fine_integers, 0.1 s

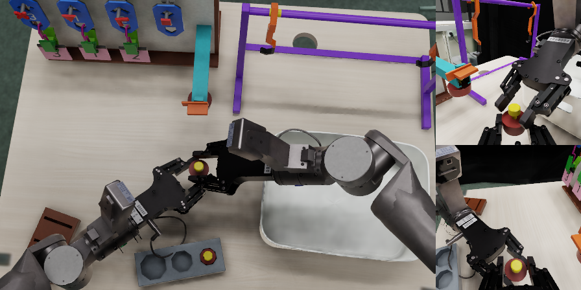R 339 55 114, 4 88 -47, 99 -8 -6, 34. L 338 56 88, 65 -76 -7, -76 -65 5, 33. Camera 124 9 975, 28 2 -96, 7 -100 0
33875,5474,11362,-16488,-14676,-9242,3443,33775,5587,8791,17872,-7682,16203,3295

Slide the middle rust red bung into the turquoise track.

33809,3964,12250,-16471,-14691,-9268,3508,33775,5621,8781,17874,-7682,16203,2134
